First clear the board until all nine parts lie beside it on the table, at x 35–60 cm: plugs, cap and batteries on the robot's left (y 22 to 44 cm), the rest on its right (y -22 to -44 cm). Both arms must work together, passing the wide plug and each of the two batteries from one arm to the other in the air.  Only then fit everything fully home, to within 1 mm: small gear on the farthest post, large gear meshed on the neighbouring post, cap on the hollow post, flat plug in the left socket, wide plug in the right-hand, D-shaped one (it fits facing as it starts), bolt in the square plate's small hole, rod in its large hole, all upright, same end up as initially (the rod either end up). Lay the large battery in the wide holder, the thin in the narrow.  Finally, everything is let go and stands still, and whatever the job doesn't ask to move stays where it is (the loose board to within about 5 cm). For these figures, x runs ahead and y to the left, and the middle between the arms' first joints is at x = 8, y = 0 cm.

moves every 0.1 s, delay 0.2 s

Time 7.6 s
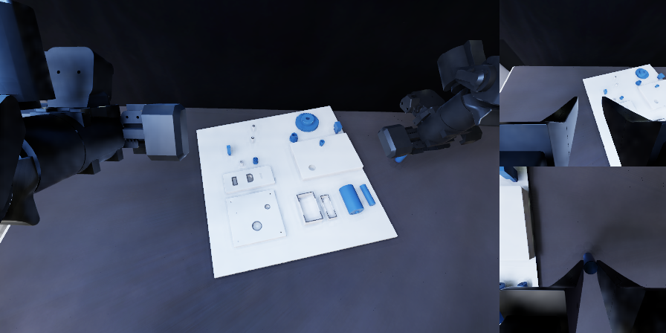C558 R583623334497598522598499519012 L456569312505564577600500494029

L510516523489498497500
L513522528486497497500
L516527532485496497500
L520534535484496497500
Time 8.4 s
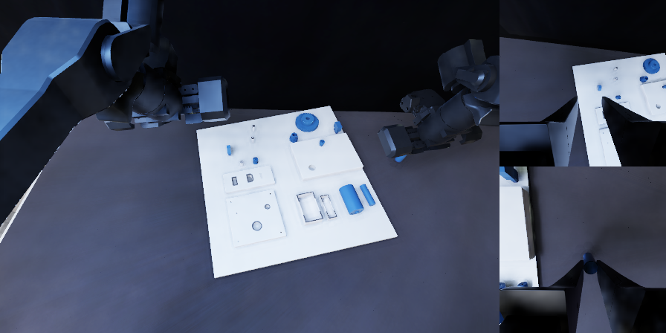C558 R583623334497598522598499519012 L468591333504587548600493505029

L523551519485496501500
L519548514487496502500
L516541509489497502500
L512531505492497502500
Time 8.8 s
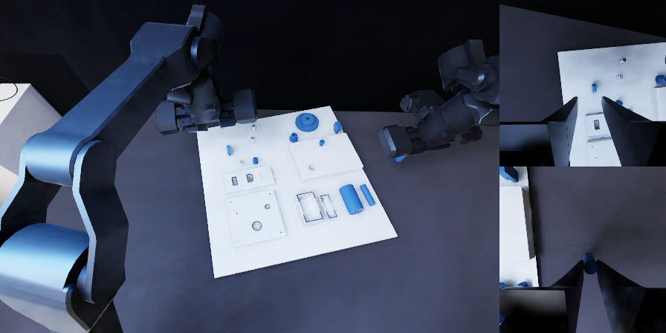C558 R583623334497598522598499519012 L476609340500595531599496511029

L507519503495498501500
L503507502
hold
hold
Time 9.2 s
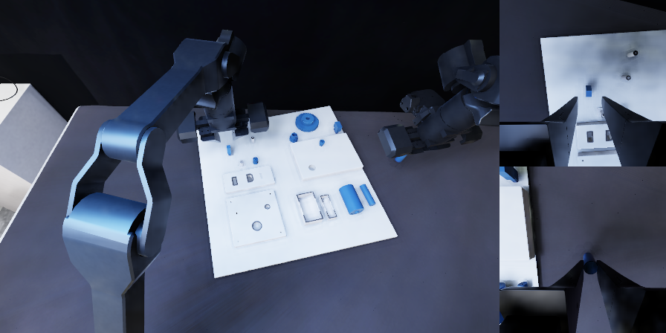C558 R583623334497598522598499519012 L480620342497598521599500515029

hold
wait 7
R500503501 L501504500
R500508500 L500507500500501500500
R499510500 L500508500500502500500
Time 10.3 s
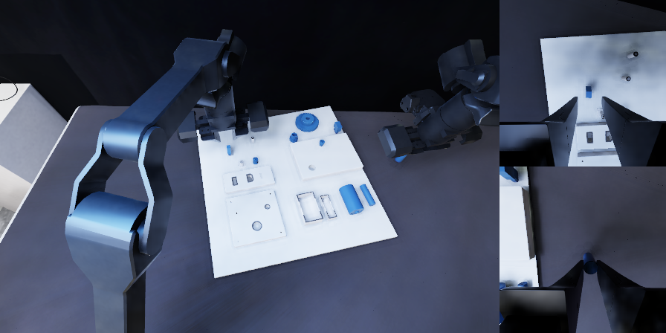C558 R583623334497598522598499519012 L480620342497598521599500515029

R499509500 L500508500
R499505500 L500506500
L500505500500501501500
L501505499
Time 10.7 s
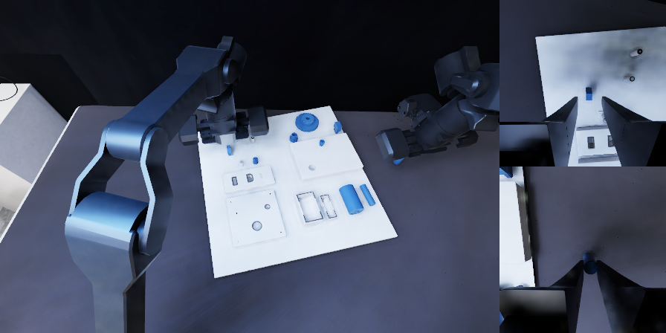C558 R583626334497598522598499519012 L480623343497598521599500513029

L501506499
L500506500
L500505500500501500500
L499504500
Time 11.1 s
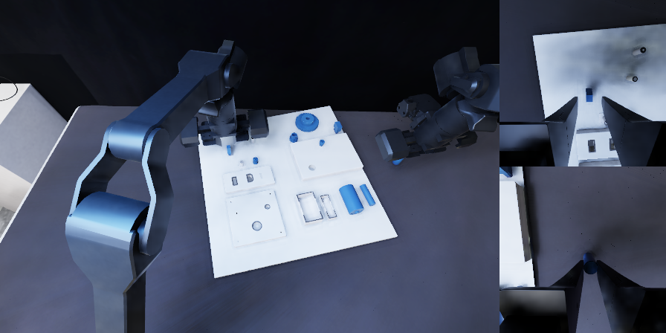C558 R583626334497598522598499519012 L480625343497598521599500513029

L499503500
L500504500
L500505500
L500506500
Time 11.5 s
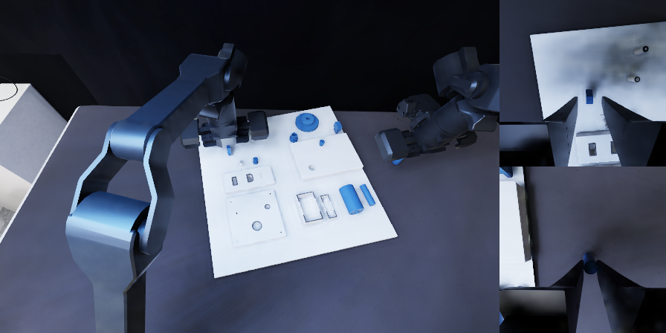C558 R583626334497598522598499519012 L480626343497598521599500512029

L500505499
L501505499
L500505500
L501503499
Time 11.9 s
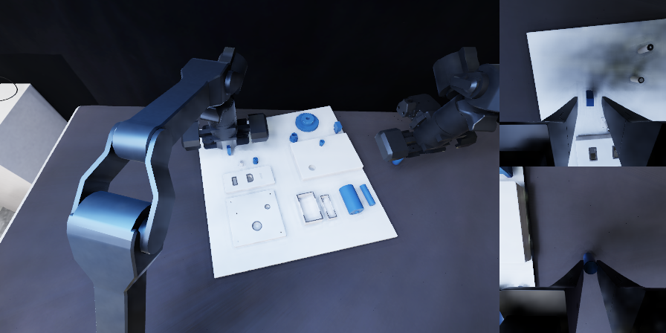C558 R583626334497598522598499519012 L480628343497598521599500512029

hold
hold
hold
hold
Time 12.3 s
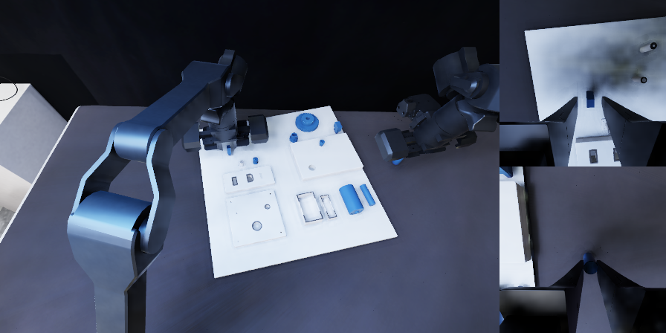C558 R583626334497598522598499519013 L480629343497598521599500512029

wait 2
R500500500500500500520 L499500500500500500471
R501500500500500500520 L499499500500500500471
R500500500500500500513 L500500500500500500485
L501500500500500500494
L500499501500500500494
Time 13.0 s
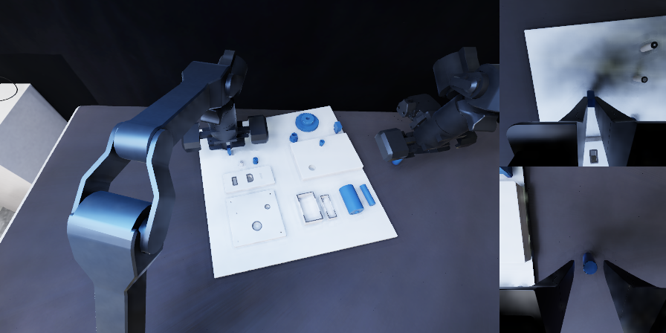C558 R583626334497598522598499519034 L480629342497598521599500512006

L500499501501500499494
hold
R500485499 L500492499
R500470499 L500483499
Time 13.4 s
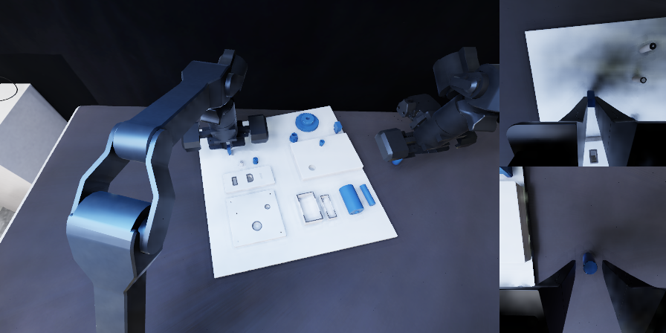C558 R583626334497598522598499519032 L480629342498598521599500512006

R493469503505507501500 L500481500
R485477504508513502500 L500483500
R488489504506510501500 L500491500
R496495501503503500500 L500497500
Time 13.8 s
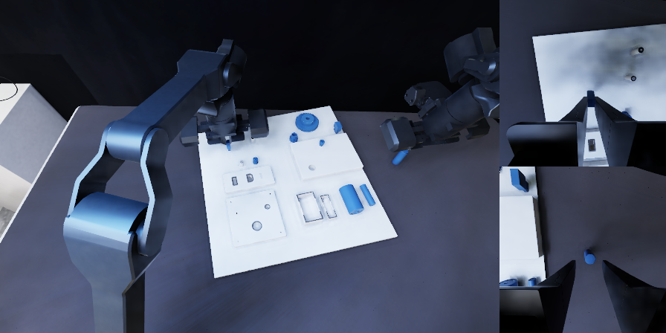C558 R581616335498596527599499510032 L480623343498598521599500512006

hold
hold
hold
hold
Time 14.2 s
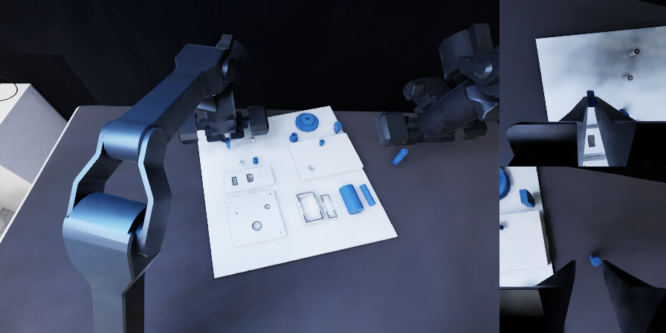C558 R580615335499596529600499507032 L480622342498598521599500512006

L498499499
L492501496500503500494
L483502490499507501494
L476504485499509501494
L472505480499511501494
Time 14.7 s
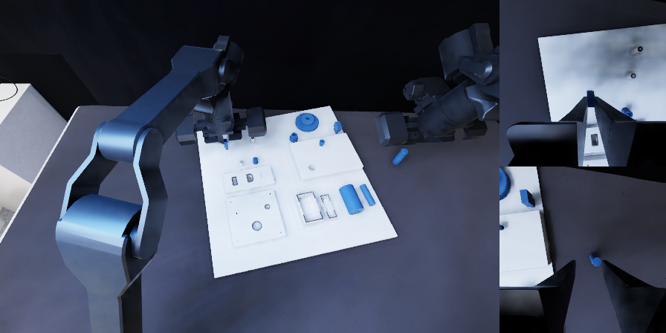C558 R580615335499596529600499507032 L478622341498598521600500509006

L470507475499512501494
L470509471500513501494
L472510469500513501494
L475510469500512501494
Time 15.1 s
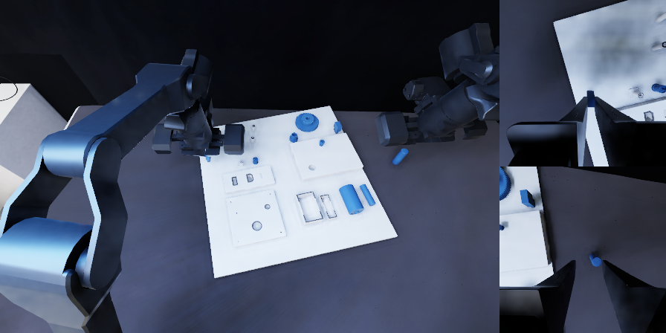C558 R580615335499596529600499507032 L466624331502598520600500491006

L480509472500511501494
L486508477500509500494
L492505486500505500494
L496503494
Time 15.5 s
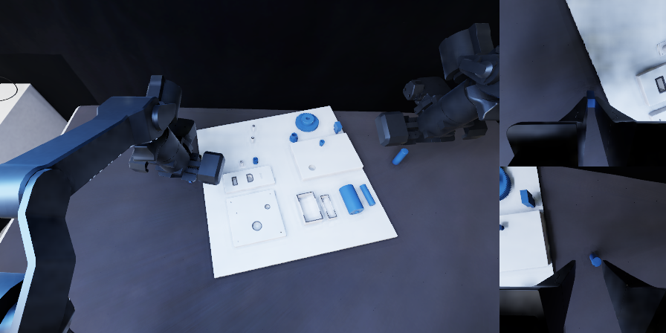C558 R580615335499596529600499507032 L458627321504598520597500478006

hold
hold
hold
hold
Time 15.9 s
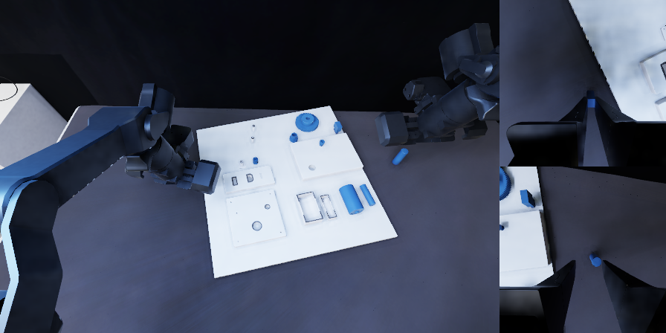C558 R580615335499596529600499507032 L457628319505598520597500474006

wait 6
R489502505500499500500
R461506517502494500500
R427510527504488501500
R406514527505485501500
R408514519504487502500
R435511509503491501500
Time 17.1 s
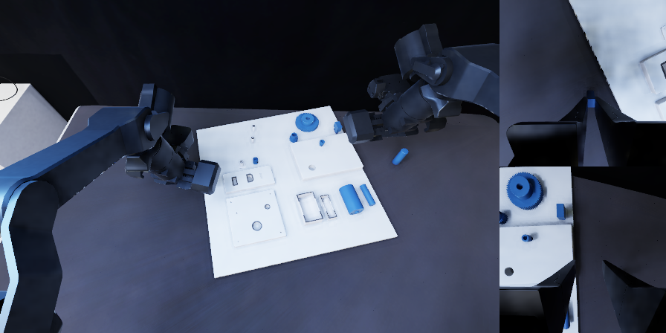C558 R560618343495595532598499518032 L457628318505598520597500474006

R473504504502496500500
R496500501
R502500501
hold
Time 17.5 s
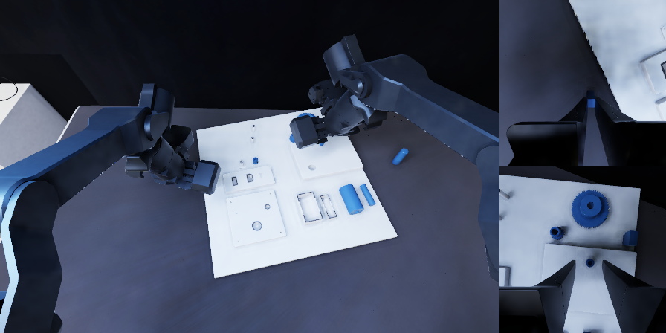C558 R538622346490593535596499529032 L457628318505598520597500474006

hold
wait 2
R500502500 L500502500
R500505500 L501504500
R500506501 L500505500
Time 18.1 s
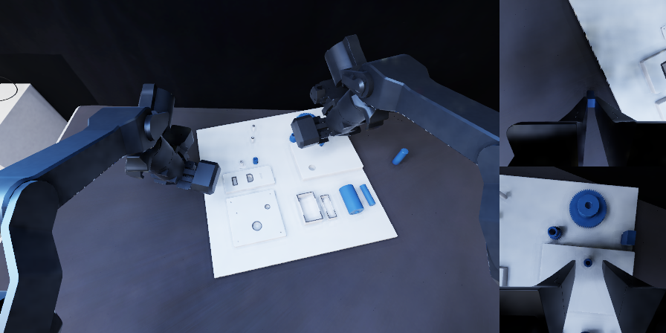C558 R539622346491593535596499528032 L457628318505598520597500474006

R501506501499501501500 L500505501
R500504500 L500505500
R500505500 L500505500
R498503500 L500504500
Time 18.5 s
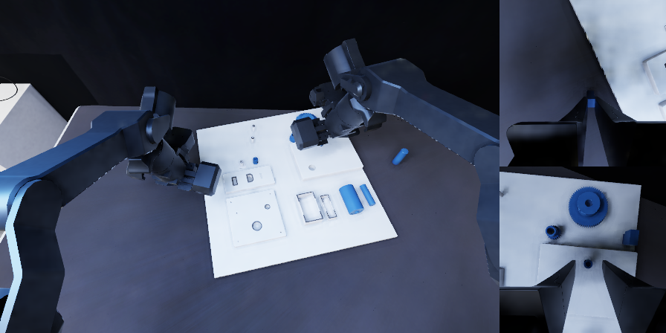C558 R539624346491593534596499528032 L457630319505598520597500474006

R499503500 L500501500
R500504500
R500505500
R500506500
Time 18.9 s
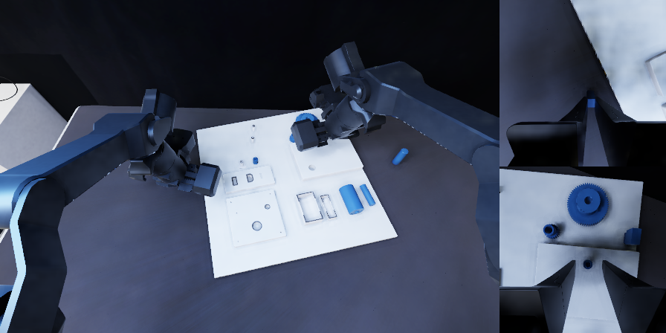C558 R539626346491594534596499528032 L457631319505598520597500474006

R499505501
R499505500
R500505500
R500504500
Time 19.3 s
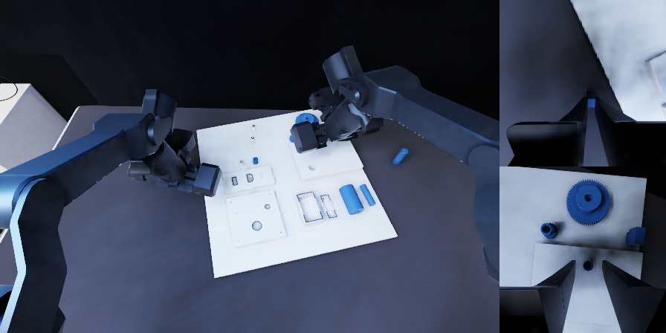C558 R539628346491594534596499528032 L457631319505598520597500474006

R499502500
hold
hold
hold
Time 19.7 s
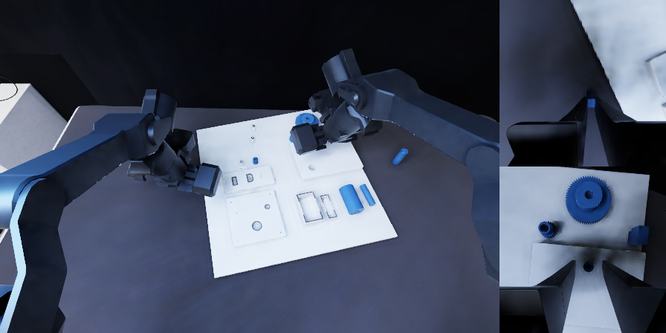C558 R539629346491594534596499528032 L457631319505598520597500474006

hold
hold
R500500500500500500474 L500500500500500500526
R500501499500499500474 L500500500500500500526
R500500500500500500488 L499500501500500500523
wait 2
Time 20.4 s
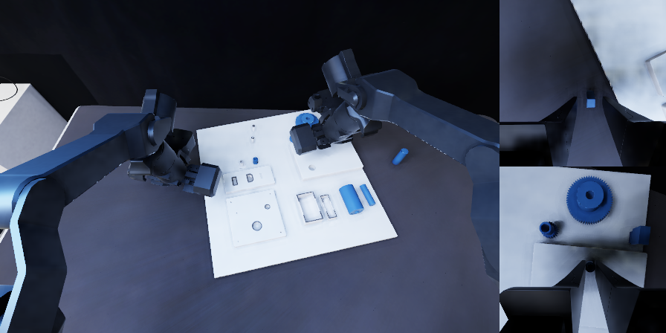C558 R539629346490593534596500528009 L457631319505598520597500474034

hold
hold
R501481500 L500487499
R501462499 L500472499
R507462496501492500500 L506470502501492499500
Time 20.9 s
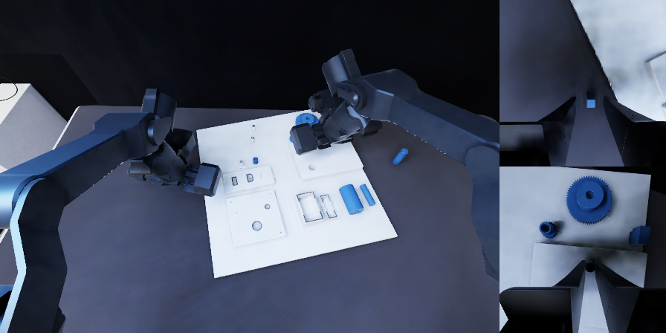C558 R539628346490594534596500528009 L457630319505598520597500474033

R511473491501484500500 L513478504500484499500
R508490492500487499500 L510490504500487499500
R503498496500496499500 L503496501500496500500
hold
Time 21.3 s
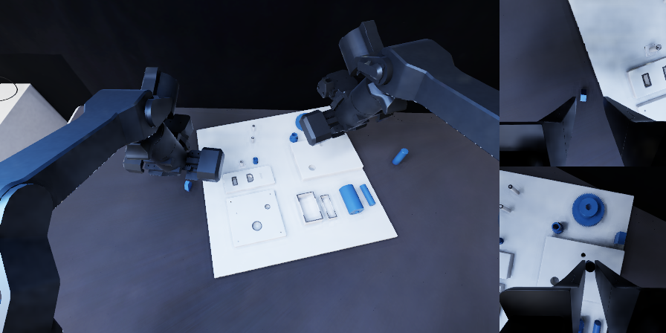C558 R542616344486593533592500540009 L460620320503598521599500487033

hold
hold
hold
hold
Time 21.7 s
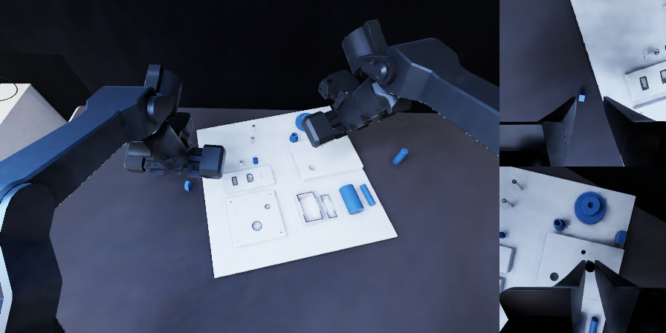C558 R541616344486594532591499541009 L460620320503598521599500488033

R502500500
R508502498
R518503495500502500500
R525505490499504500500
R532506486499505500500
R536509482500505500500
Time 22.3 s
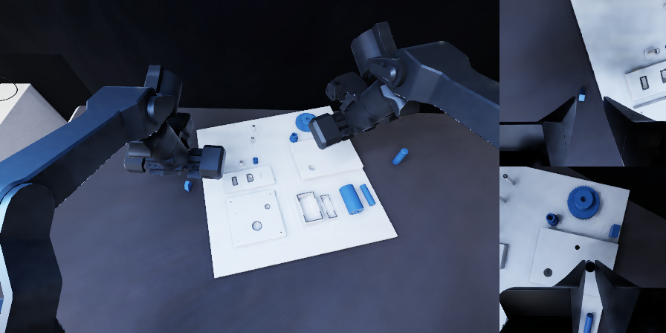C558 R547617342487594533592499539009 L460620320503598520599500488033

R538511478500505500500
R538512474500505500500
R537513471500506500500
R534514469500506500500
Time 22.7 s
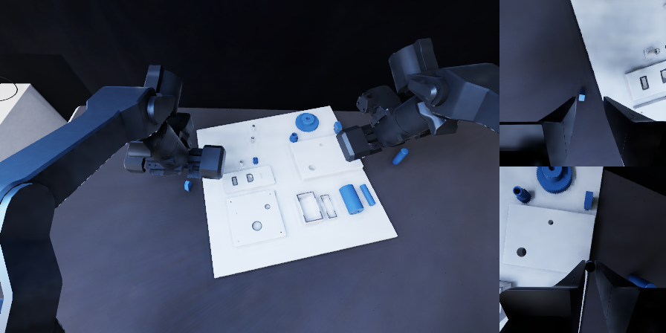C558 R561620334489594533595499532009 L460620320503598520599500488033

R531514469500505500500
R525513470500504500500
R520511474500504500500
R514509479500503500500
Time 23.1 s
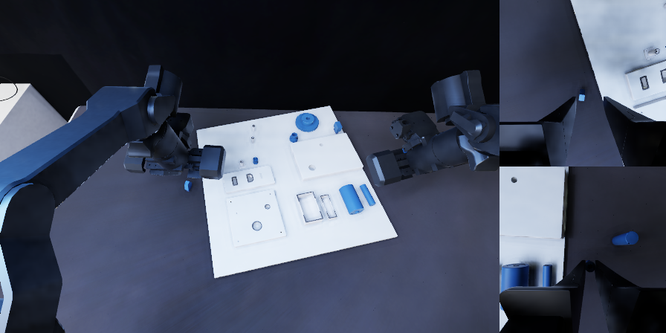C558 R575625322492594534597499525009 L460620320503598520599500488033

R508506488
R503503495
hold
hold
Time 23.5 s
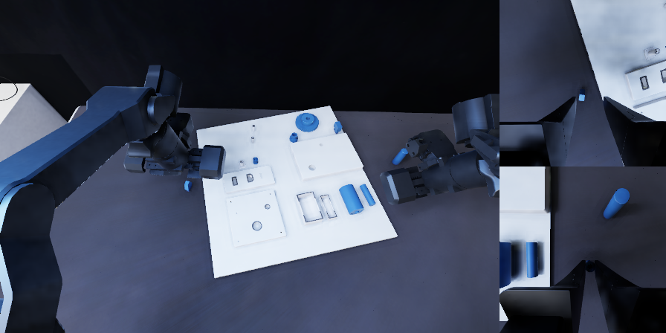C558 R580628315493594534598499521009 L460620320503598520599500488033

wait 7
L504500503500499500500
L515499512500496499500
L533500521499492499500
L547501526499489499500
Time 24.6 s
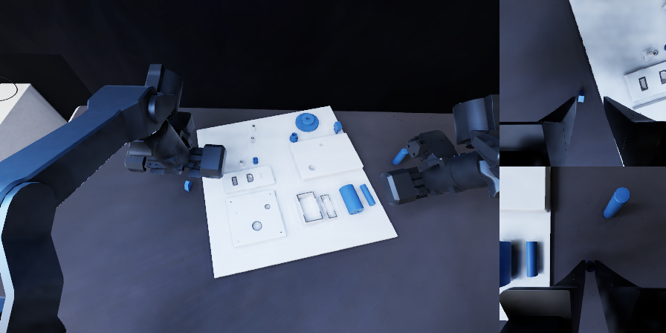C558 R580628315493594534598499521009 L461620321503598521599500489033

L557502527499488500500
L561504523500488499500
L558506517501488499500
L549507510500491499500
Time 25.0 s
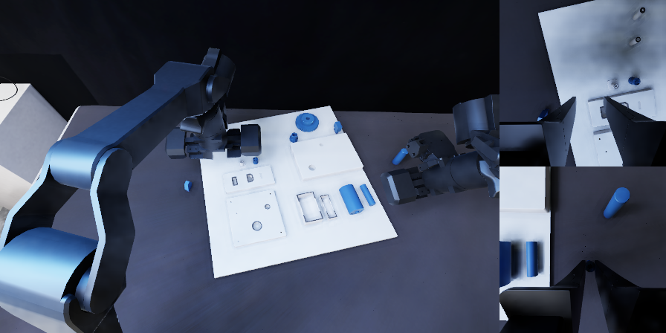C558 R580628315493594534598499521009 L480621331500598520600500503033

L531504505500494500500
L512503501
L502502501
hold
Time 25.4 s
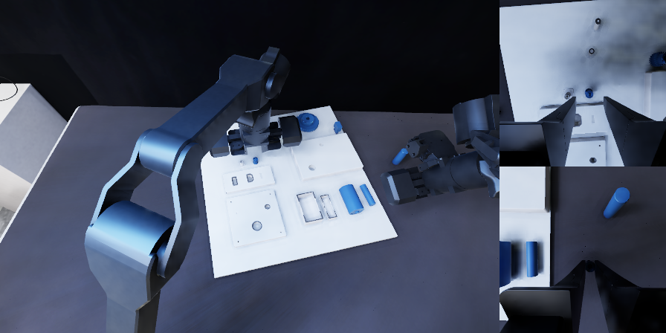C558 R580628315493594534598499521009 L497623335498598520599499514033

hold
hold
hold
hold
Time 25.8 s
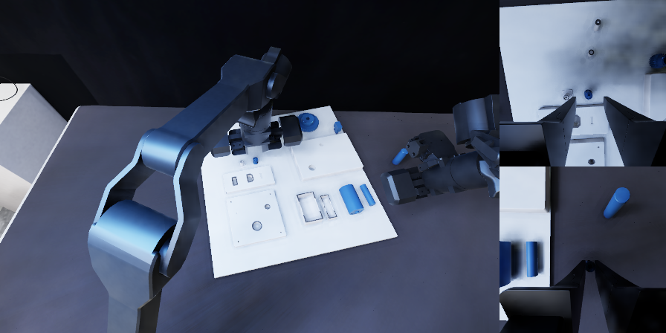C558 R580628315493594534598499521009 L497623335497598520599500515033

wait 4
R500503500 L500502499
R500506501 L500505500
R500507500 L500507499
R500507500 L500505500
R500505500 L500505500
R500503500 L500505500
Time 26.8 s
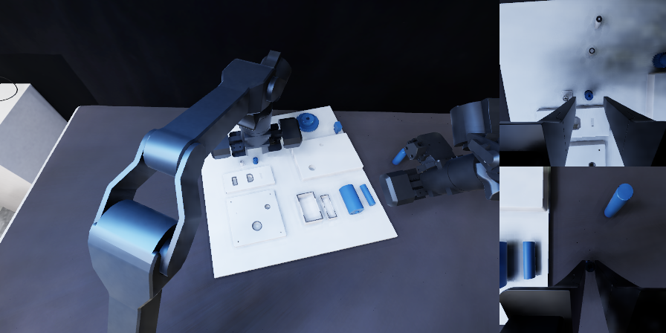C558 R580630315493594534598499521009 L497625335497598520599500515033

L500505499
L500505499
L500506500500501500500
L500505500
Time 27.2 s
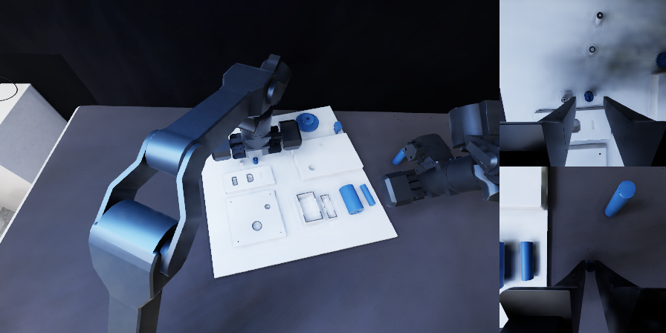C558 R580630315493594535598499521009 L497627335497598520599500515033

L500505500
L500504500
L500505500
L500505500
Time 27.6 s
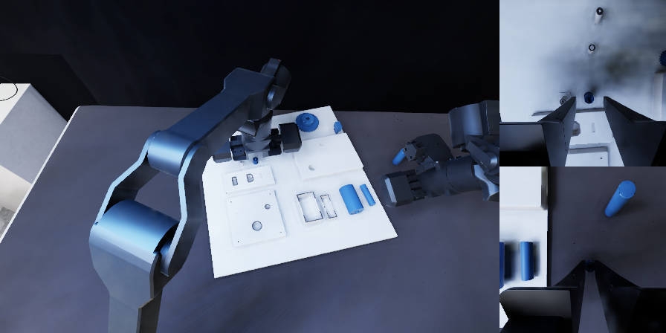C558 R580630315493594535598499521009 L497629335497598521599500514033

L500505499
L499506499
L500505500
L500503500
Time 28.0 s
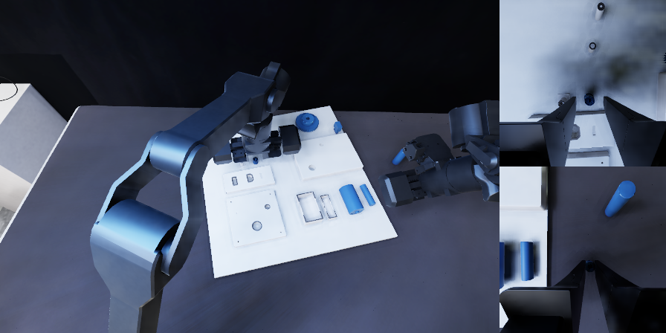C558 R580630315493594535598499521009 L497631335497598521599500514033

hold
hold
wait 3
R499500499500501500527 L500500499500500500473
R500501499500501500527 L501500500500500500473
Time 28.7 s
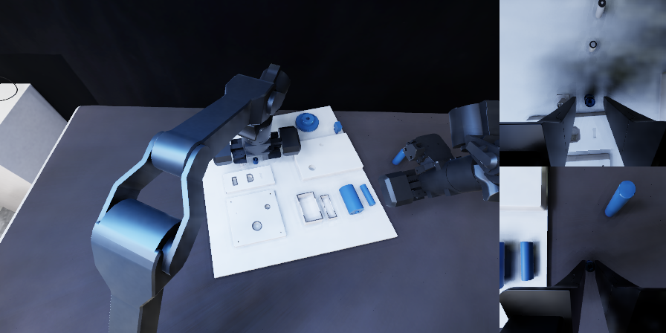C558 R580630315493594535598499521009 L497631335497598521599500514033

R500500500500500500518 L500500500500500500488
R500498501
hold
hold
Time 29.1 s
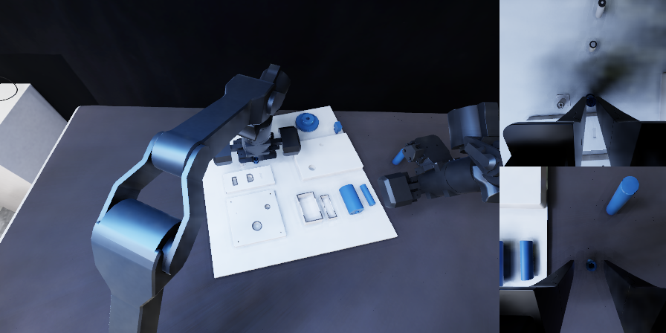C558 R579631315493594534598499521036 L497632335497598520599500514009

hold
R500487500 L499487500
R500474500 L500476499
R493472505504507501500 L492474499501508501500
R487477510509513502500 L485479499501516501500
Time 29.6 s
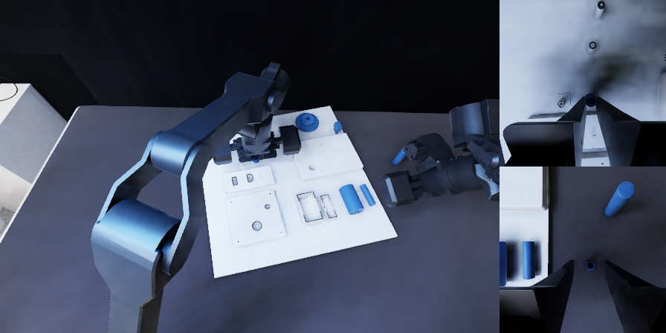C558 R579628315493594534598499521036 L497629335497598520599500514009

R491488507507510502500 L488489501500512501500
R498496502502504500500 L496497500500504500500
hold
hold
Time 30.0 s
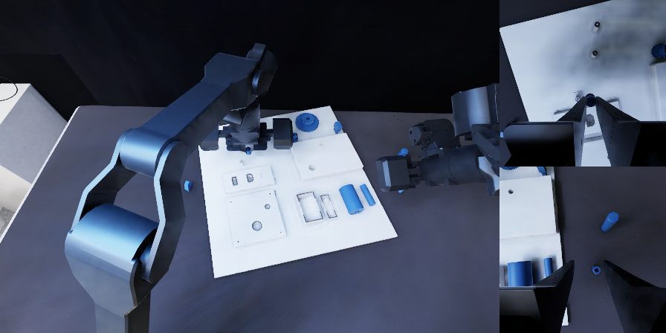C558 R576620317496591542600500509036 L493621335500598521600500500009

hold
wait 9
L494501502
L474504506499502500500
L450509509499504501500
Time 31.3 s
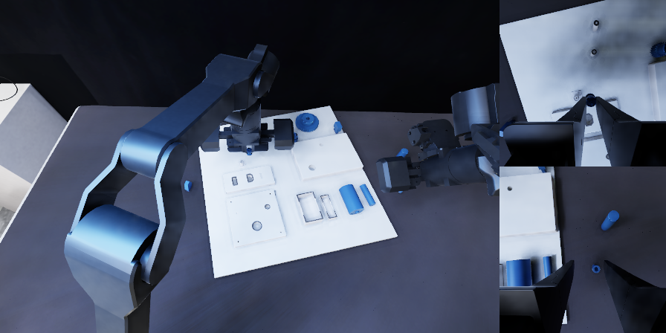C558 R576620317497591542600499510036 L493622335500598521600500500009

L431512509500506501500
L422514504500506501500
L420514498500507501500
L427513493500506501500
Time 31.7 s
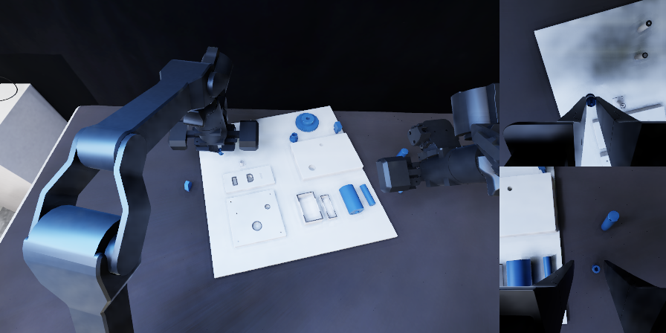C558 R576620317497591542600499510036 L472625337501598520600500495009

L442510491501505501500
L466507492501504500500
L487502496
L498500500
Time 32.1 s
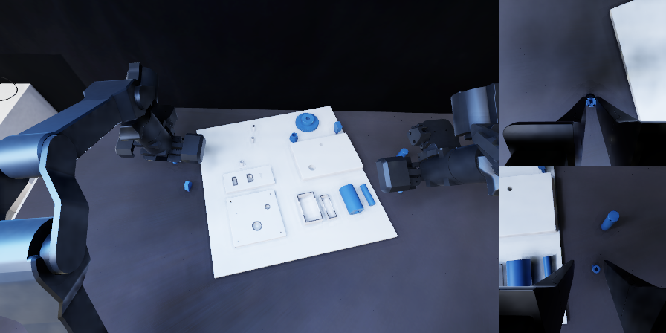C558 R576620317497591542600499510036 L445630335502598521599500487009

hold
hold
hold
hold
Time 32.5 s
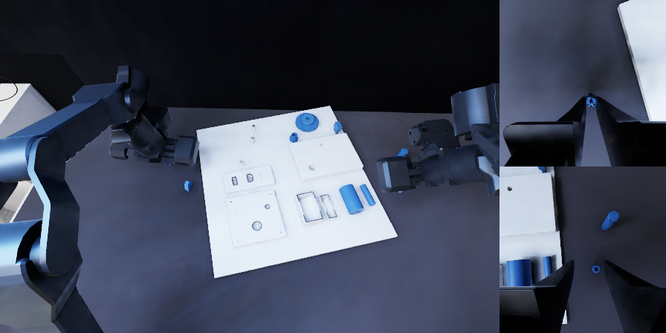C558 R576620317497591542600499510036 L443630334503598522599500486009

hold
R498499503501499500500
R493498511501498500500
R485495521501497500500
R475494530501495501500
R468493536502494501500
R460494540503493500500
R453496542503493500500
